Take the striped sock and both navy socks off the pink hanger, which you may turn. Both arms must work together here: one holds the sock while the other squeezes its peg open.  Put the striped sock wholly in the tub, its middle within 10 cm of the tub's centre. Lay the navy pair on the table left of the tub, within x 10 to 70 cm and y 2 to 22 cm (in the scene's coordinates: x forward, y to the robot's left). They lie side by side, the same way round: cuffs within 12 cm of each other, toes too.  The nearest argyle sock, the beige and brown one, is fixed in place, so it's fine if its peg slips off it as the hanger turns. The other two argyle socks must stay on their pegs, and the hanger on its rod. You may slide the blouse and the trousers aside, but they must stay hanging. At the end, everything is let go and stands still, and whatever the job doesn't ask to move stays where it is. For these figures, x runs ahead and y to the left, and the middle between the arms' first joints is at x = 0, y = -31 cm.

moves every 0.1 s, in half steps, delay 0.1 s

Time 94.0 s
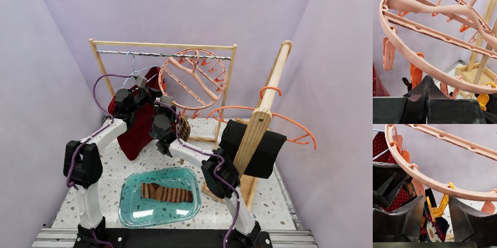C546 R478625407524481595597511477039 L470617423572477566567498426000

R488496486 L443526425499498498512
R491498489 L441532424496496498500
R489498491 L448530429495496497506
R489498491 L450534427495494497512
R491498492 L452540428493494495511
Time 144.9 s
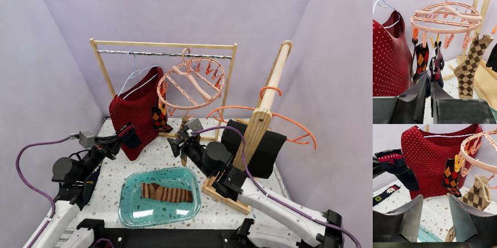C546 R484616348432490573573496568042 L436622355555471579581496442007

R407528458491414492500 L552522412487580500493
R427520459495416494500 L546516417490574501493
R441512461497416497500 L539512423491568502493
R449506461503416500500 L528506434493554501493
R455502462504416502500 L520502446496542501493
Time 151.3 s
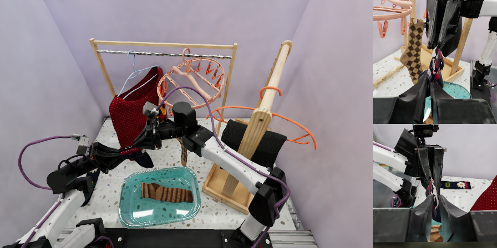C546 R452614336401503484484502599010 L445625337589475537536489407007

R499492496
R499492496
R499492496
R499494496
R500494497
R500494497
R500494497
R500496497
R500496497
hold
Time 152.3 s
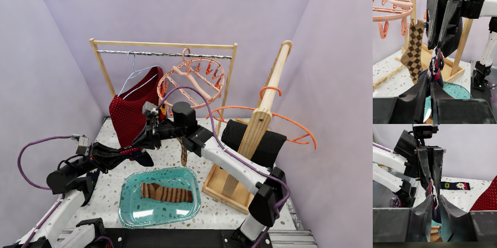C546 R452613336401502484484501599010 L445625337589475537536490407007

hold
hold
R502500499501500502522
R502502499500500500522
R502508499500500500534
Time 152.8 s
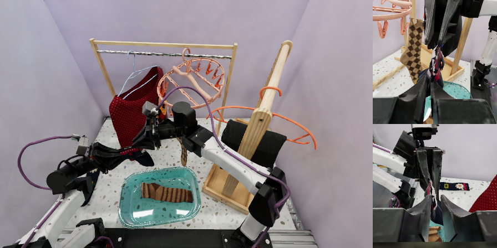C546 R452612336401502485485500599023 L446625336590476536535490407008

R506520500496500498519 L498496504
R509540508493502495518 L498492507499496496493
R508560509492502494506 L498492507499496496493
R507586512489502491507 L498492507499496496493
R506602513489502491500 L497490505502496496493
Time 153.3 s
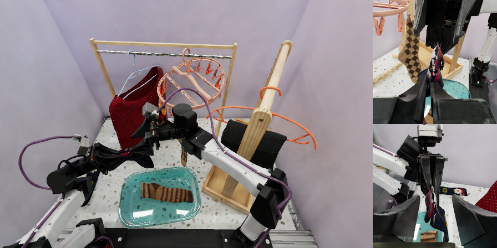C546 R451612335401498483484495599054 L446626336591478536534490407007

R506610513489502491500 L497490505502496496493
R506606513491502492500 L498490504503496497493
R507600515493502495500 L498492501
R506592516493502495500 L498494501
R506578516493502495500 L498496501
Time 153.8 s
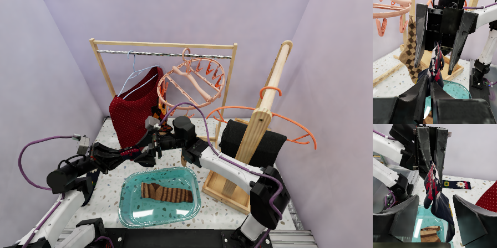C546 R451627335401499484484497599057 L446626337590476537535489407007

R504576517492502494491
R504578517491502492491
R504586520488502489493
R504590520486502486500
R502586522484502484500
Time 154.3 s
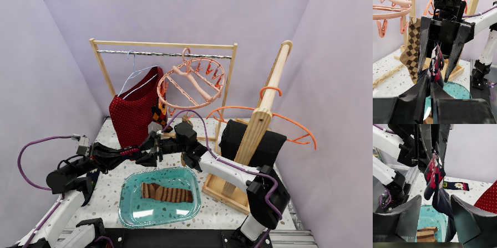C546 R451630335401496483484492598048 L445625337590476537536490407007

R503588519484502484486
R503590519484502484486
R504592517483502483490
R503590513480500483485
R505590512479500481485
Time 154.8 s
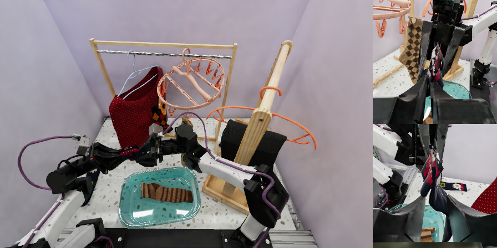C546 R451632336401495484485490598034 L446625336590476536535490407007

R505590509479500481477
R504588502478498480486 L497496503
R504586502478500480481 L498496501
R502582506476502478488 L500494500
R504582507476502478493 L499494498
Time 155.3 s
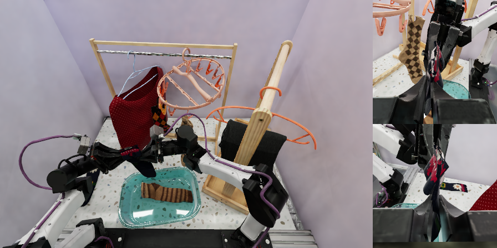C546 R452633334402494481482488598005 L446626337590477537535489407007

R503582513476506478500 L500494497
R503582513476506478500 L500494497
R503582513476506478500 L500494497
R503580513476506478497 L500494497
R503578513476506478496 L500494497
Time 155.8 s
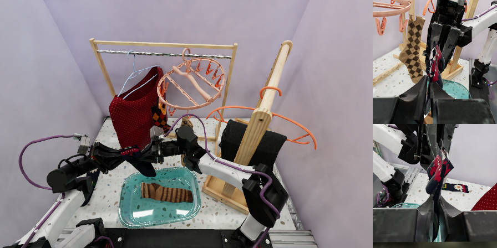C546 R452633334402494481482488598005 L446626337590477536535489407007

R503574513476506478497 L502492499
R502572514476506478497 L500492500
R500572513476506478497 L500492500
R500572513476506478497 L498492501505498496494
R502570514476506478497 L500492500
R502570514476506478497 L500492500
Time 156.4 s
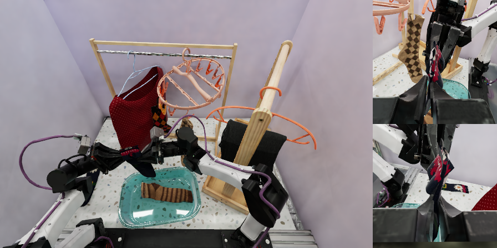C546 R452634334402493481482488598004 L446626336591478536534489407007

R502572514476506478497 L500492500
R500572513476506478497 L498492501
R502572514476506478497 L498494501
R502572514476506478497 L498494501
R500500500500500500497 L498494501
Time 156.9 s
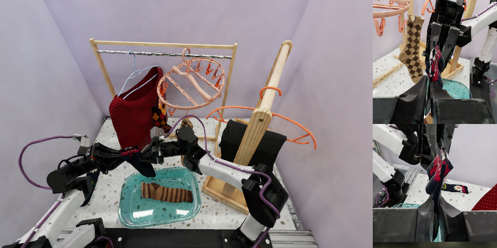C546 R452633334402493481482487597004 L446626336591477535534491406007

R500500500 L498496501
hold
R501508504
R501510504496502495497 L500502506493498498494
R500512506496502495497 L500504506493498498494
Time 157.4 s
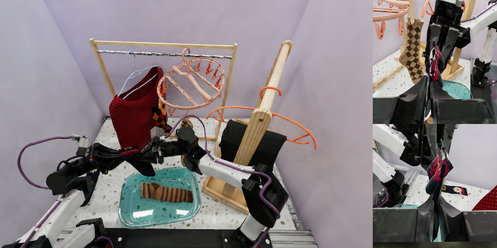C546 R452632334402492480481485597004 L446625336590476535534493406007

R500512506496502495497 L500504506494498500494
R501512504496502495497 L498504507
R500510506496502495497 L500504506
R500508506 L498504504
R501508504 L498504504
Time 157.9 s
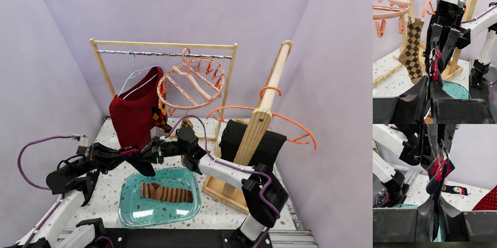C546 R452632334402492480481486597004 L446625336590476536535489407007

R501508504 L498502504
R500506503
R498506501
R500506500
R500504500
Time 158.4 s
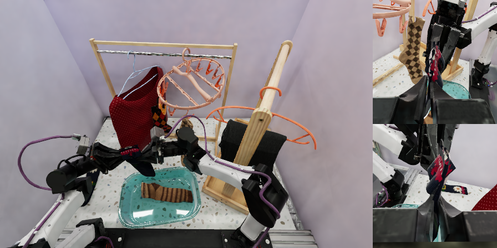C546 R452633334402492481482486597004 L446625336590477537535489407007

R500504500
R500504500 L500500500500500500514
R500504500 L502498499
L503496497500500500508
R499478496509498511497 L508510485496508508500
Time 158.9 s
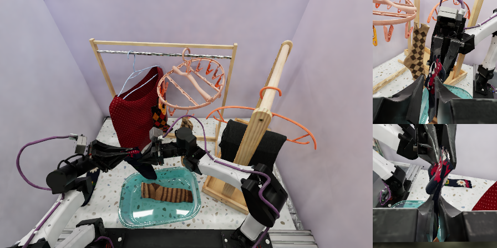C546 R452638334402498482483495598004 L445623338587471541540490409019

R501454492517496517497 L511514483495512512500
R502444493520496520497 L514518483490516513500
R500442494520496520497 L517518483486516514500
R500444494518496519497 L517516483484516516500
R500448494517498517497 L519514482482516515509
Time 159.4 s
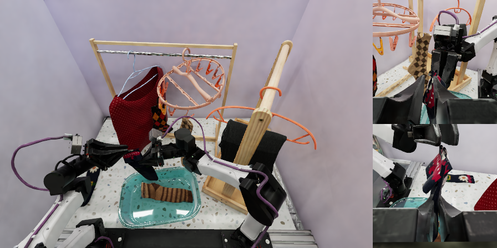C546 R451640335401499483483496598004 L445617338585467542542494410016

R502454496514498514497 L519512482483516517509
R503460495513498513497 L521516485482518515512
R503466495511498509497 L521520488479518515506
R503474495506498508497 L521520488479518515505
R502484496 L520518486479516515500
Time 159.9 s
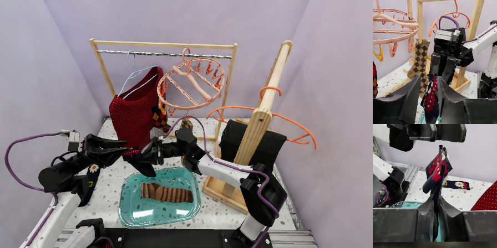C546 R451636335402495482483490598004 L446612337585467541542495410029

R500494500 L518516485482516515500
L518516485482518515500
R498504501 L515518487482518515500
R498504501 L515518487482518515500
R498504501 L514522486484520516500
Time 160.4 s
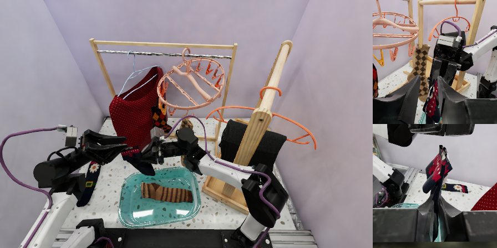C546 R452634334402493481482487598004 L447607337584467543543495410030

R498504504 L516528484484520516500
R500504503 L516534484484520516485
R498504501 L515538487482520515485
R498506501 L514540488482520515482
R498506501 L514540491484520516493
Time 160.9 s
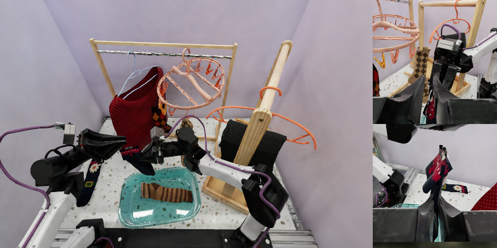C546 R452633334402493481482487598004 L447604338584467543544495410014

R500508503 L514542491484520516500
R498506501 L512540490484520516500
R498506501 L514538486486520514500
R498506501 L513534481487520516500
R498504501 L515534480489522515500
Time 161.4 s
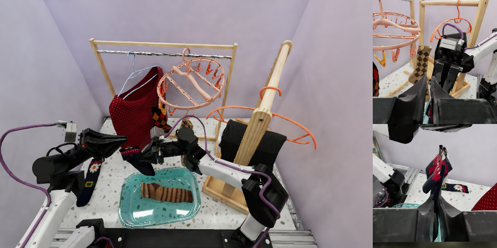C546 R452634334402493481482488598004 L446605339584468544544493410008

L515534480489520515500
L515536480489522515500
L515532477489520515500
L512530477492518515500
L512524477495516512500
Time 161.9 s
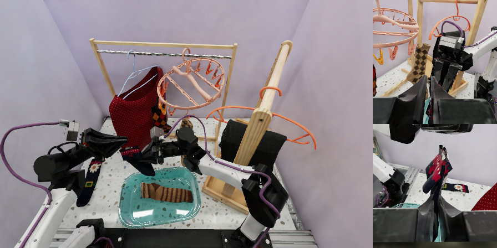C546 R452634334402493481482488598004 L447607339586470542541491409008

L509518482496512511500
L507514486496510508500
L504508492498506504500
L502504496
hold
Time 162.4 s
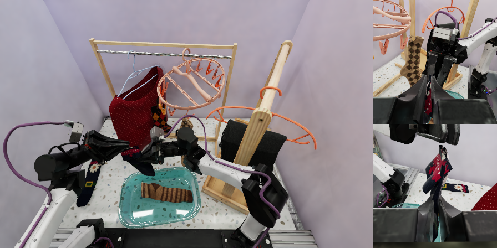C546 R452634334402493481482488598004 L448610337590476537535490407008

hold
hold
hold
hold
hold
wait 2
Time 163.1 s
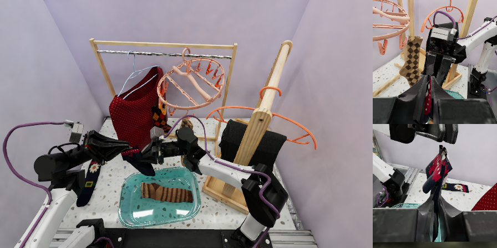C546 R452634334402493481482489598004 L448610336590476536535491407008

hold
hold
L498502501499498498520
L497502500499498498520
L497506497497498500534
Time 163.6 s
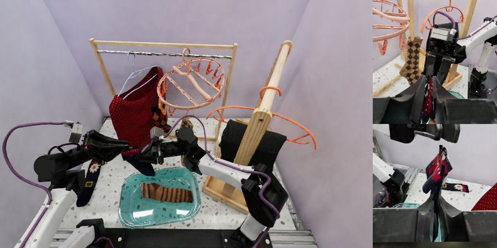C546 R452634334402493481482489598004 L448609336590476536535492407020

L498510494497498500521
L495518491497500500522
L495526488496500501509
L492544491497502505507
L492558491496504511500
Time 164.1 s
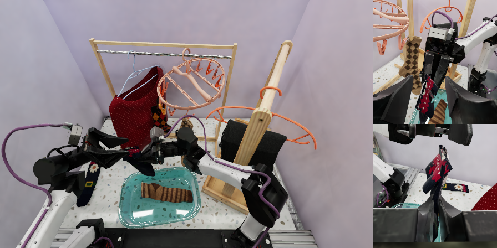C546 R452634334402493481482489598004 L448611335590475536535491407055

L492572491499506514500
L494582490500506516500
L495584491500506513496
L496582493502506512500
L498568494503504510500
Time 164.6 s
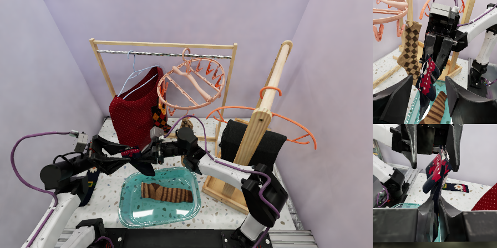C546 R452634334402493481482489598004 L447623334591480535534491407053

L498552494505504509500
L497536497504502507484
L497526500504502505484
L497522503501502504474
L498520504501502504484
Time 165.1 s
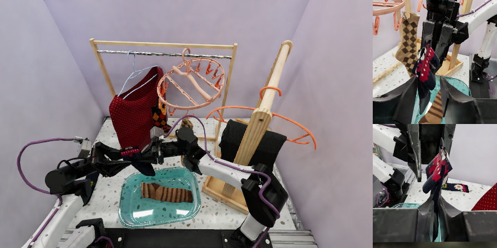C546 R452634334402493481482489598004 L447627334592480534534495406033

L497520505498502504481
L497518503498502504491
L498516501498502504494
R500498506 L499516498
R501500504 L500512497497502505500
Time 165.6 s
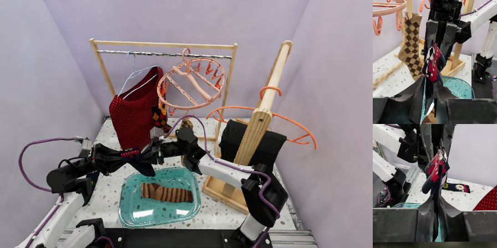C546 R452634333402494480481489597004 L447627335592480535534495406015

R501500504 L499510498497502505500
L502502499497502505500
L501494502497502505500
L503482500
L503472497
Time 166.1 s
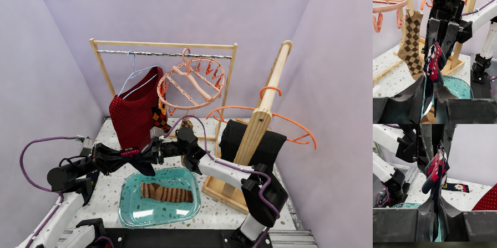C546 R452634334402493481482489598004 L446628336592481536535492407015

L503470497503502503500
L504472499
L504472499502502499500
L506472500
L506470500503502495500
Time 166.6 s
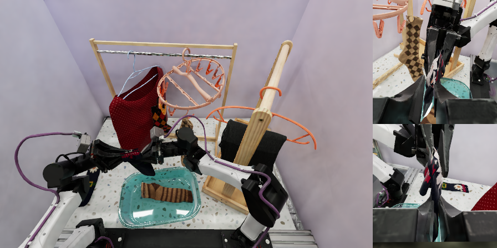C546 R452634334402493482482489598004 L447623336592481535534493406015

L504468502503500495500
L504466502504500492500
L504460502505500491500
R500504497 L506458500505500491500
R500506497 L506454500508500491500
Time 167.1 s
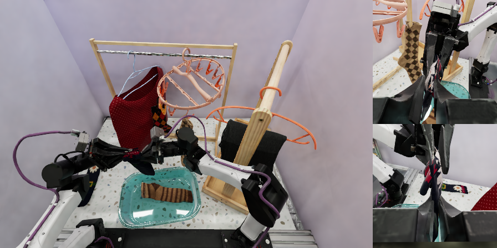C546 R451633334402492481482487598004 L447620336591479534533492406015

R500506497 L503458497509500492500
R502508499 L503462497508498494500
R500508500 L502464496509498495500
R500508500 L502464496510498497500
R499508498 L502464496510498497485
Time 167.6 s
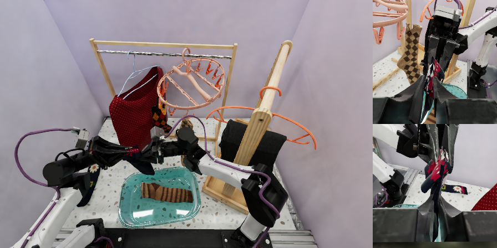C546 R452633334402492481482487597004 L448619337591477534533490406015

R499508498 L502466496510498497485
R498508504 L502466496510498497490
R498510510496506495497 L500466497512496495494
R498510510496506495497 L500468497512496495494
R498512510496506495497 L500472500509496495494
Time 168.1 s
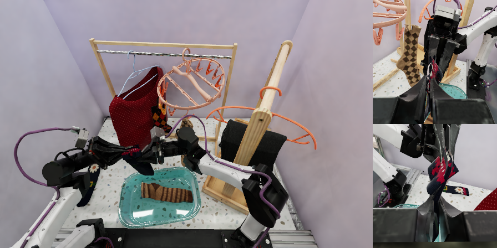C546 R452632333403492478480486597005 L448618336592477533532491406006

R498516510496506495497 L500476500508496494494
R496518511496506495497 L498480501506496495495
R496520511496506495497 L498482501506496495495
R496520511496506495497 L498484501506496495495
R496522511496506495497 L497484503505496496495
R496522511496506495497 L497486503503496495495
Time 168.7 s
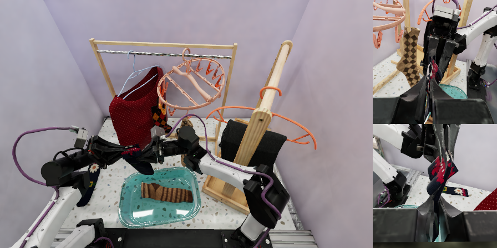C546 R452631333403491478480485597005 L448617336592477532531492405006

R496522511496506495497 L497486503503496495495
R496524511495506494497 L497488503503496495495
R496526514495506494497 L498490504502494496495
R496526514495506494497 L497492505502494496495
R496528514495506494497 L498494507499496496495
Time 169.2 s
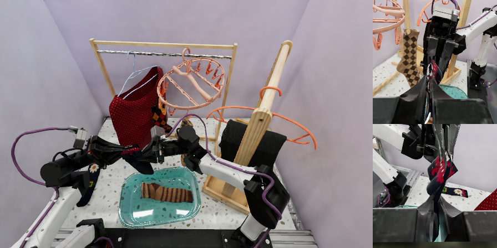C546 R452630332403491478479484597005 L448616335592476532531494405006

R495530512495506494497 L496496508
R495532512494506492497 L498498510
R495532512494506492497 L498498510
R496532514494506492497 L498498510
R494532515494506492497 L498498510
R496532514494506492497 L498498510
R495532512494506492497 L496498508
R495532512494506492497 L498498507
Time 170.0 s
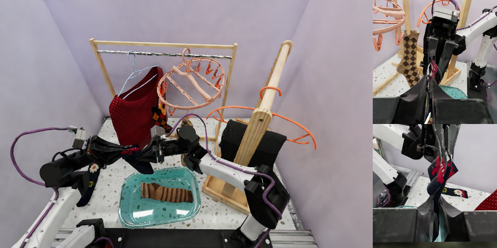C546 R452629332403491478479484597005 L448615335592476532531494405006

R495532512494506492497 L497498505
R496532514492506494497 L498498504
R496532514492506494497 L497498505
R496532514492506494497 L498498504
R495532512492506494497 L498498504
R495532512492506494496 L498498504
R495532512492506494497 L498498504
R495532512492506494497 L498498504
R495532512492506494497 L498498504
R495532512492506494497 L498498504
R495530512493506495514 L498498504
R495530512494506492506 L498498504
R496526508495504494512 L500498503
R504492489504494502500 L506520492496506508496
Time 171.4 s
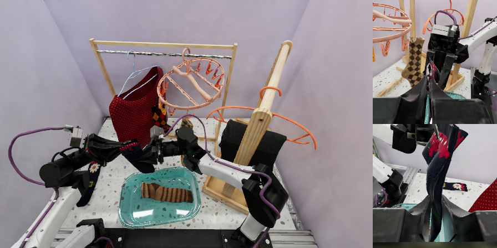C546 R451636336401496485485492599014 L447612337588469536536494407004

R509452477512490511513 L496532493492504515496
R509432474517486517509 L486540493490498522496
R508420470521484519511 L458548506483482527496
R510414468522484520505 L433554520479466534496
R509412467524484522500 L418564533470458536496
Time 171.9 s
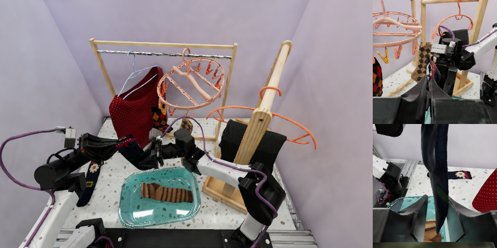C546 R451643337401502488488501599030 L440608340581468550552498415004

R508406470525484523500 L415578542459456535496
R517402470526486525509 L417600554445460531496
R524400469525488526509 L416616565435458526496
R547396471523498525512 L413626568431456521496
R568392469521506525506 L413626568430454519496
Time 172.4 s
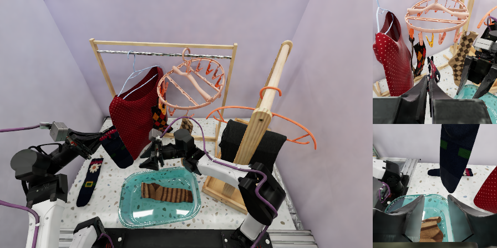C546 R452645337401504489490502599039 L424610349560486579580500439004

R586374472520518527507 L414626562433454517496
R590360477522526529500 L420616554438456516496
R584356485522538529505 L426602549443458516496
R577362493517546527500 L432586549448458515496
R574366501516556526505 L439580546449462514496
